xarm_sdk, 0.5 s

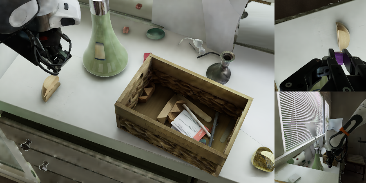R 408 25 130, -3 2 -100, -3 100 2, 21. Camera 78 -532 879, 45 36 -82, 63 -77 0
arm.set_servo_cartesian([408.1, 24.7, 129.8, 179.0, -1.9, -178.2])
arm.set_gripper_position(201)

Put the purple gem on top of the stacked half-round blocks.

arm.set_servo_cartesian([391.7, 58.9, 114.2, 180.2, -0.2, -181.0])
arm.set_gripper_position(0)
